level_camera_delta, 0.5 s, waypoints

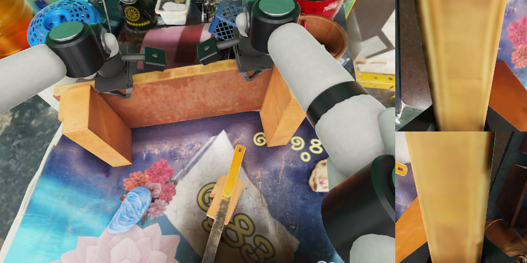R 71 531 373, -1 100 0, -11 0 99, 27. L -210 529 340, -1 100 0, 12 0 -99, 27. Camera 727, -8 91 40, 100 8 0

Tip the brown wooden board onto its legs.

R502500499499501500473 L501498501500499499473
